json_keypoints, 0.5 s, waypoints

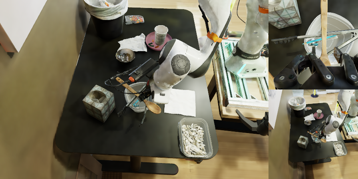R 507 311 161, 34 -24 -91, -61 -79 -2, 49. Camera 493 859 964, 6 -58 -81, -99 -12 1
{"arm": {"points": [466.5, 339.8, 270.0, 528.0, 338.6, 161.4, 485.7, 284.3, 159.8]}}

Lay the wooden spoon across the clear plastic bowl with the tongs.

{"arm": {"points": [464.3, 335.9, 346.4, 535.8, 351.4, 236.7, 469.7, 264.5, 235.7]}}
